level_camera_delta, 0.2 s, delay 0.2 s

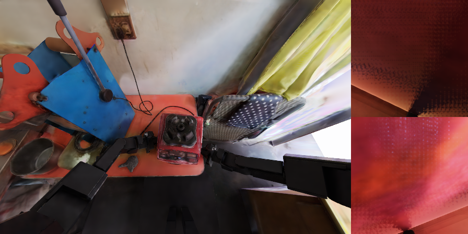R 128 637 156, -77 45 44, 50 1 86, 0. L -86 636 212, 85 43 31, 36 -2 -93, 0. Base. Camera 1381, 0 86 50, 100 0 0

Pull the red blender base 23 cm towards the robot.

R505501512500500499500 L500503512501508504500 B500500501
